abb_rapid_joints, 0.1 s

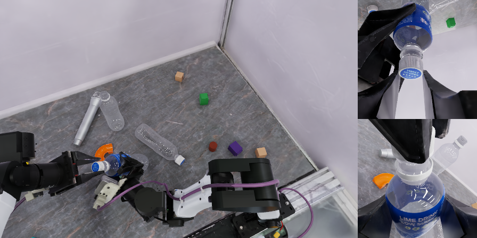R joints 66 112 47 68 44 -38, 306 61 159, 92 38 3, 29 -76 58, 57. L joints -15 87 78 -63 33 -100, 285 104 230, 11 -59 -80, 97 -10 22, 29. Camera -3 -2 848, 46 -21 -86, -42 -91 0
T_ROB_R: MoveAbsJ [66.3,111.7,46.8,67.7,44.1,-37.6], vmax, fine, tool0;
T_ROB_R: g_MoveTo 56.8;
T_ROB_L: MoveAbsJ [-14.7,87.2,78.0,-62.8,32.8,-100.0], vmax, fine, tool0;
T_ROB_L: g_MoveTo 29.2;

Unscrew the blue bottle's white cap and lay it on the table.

T_ROB_R: MoveAbsJ [66.4,111.7,46.9,66.2,44.8,-37.8], vmax, fine, tool0;
T_ROB_R: g_MoveTo 50.5;
T_ROB_L: MoveAbsJ [-14.0,85.8,78.3,-64.6,31.1,-101.4], vmax, fine, tool0;
T_ROB_L: g_MoveTo 23.4;
